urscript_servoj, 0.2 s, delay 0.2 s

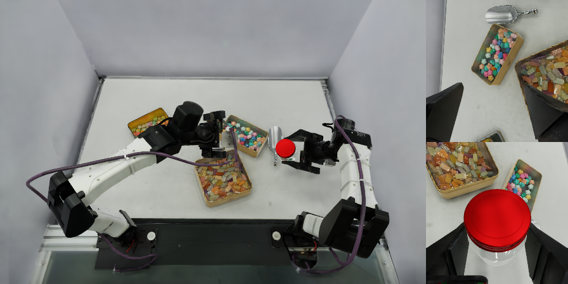R joints -19 70 59 -66 -35 79, 247 -254 185, 35 49 -80, 93 -14 33, 72. L joints -48 80 72 -23 17 47, 266 -26 255, 33 -80 -49, -85 -2 -53, 80. Camera -175 10 943, 52 -1 -86, 0 -100 1
servoj([-0.3269, 1.2211, 1.0284, -1.1527, -0.6062, 1.3730]) # right
rq_move(43) # right
servoj([-0.8337, 1.4040, 1.2627, -0.3936, 0.3045, 0.8180]) # left
rq_move(21) # left

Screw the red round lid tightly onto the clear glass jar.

servoj([-0.5938, 1.2320, 0.7545, -1.1516, -0.8783, 1.2997]) # right
rq_move(162) # right
servoj([-0.7822, 1.3382, 1.2076, -0.4439, 0.3837, 0.8428]) # left
rq_move(19) # left
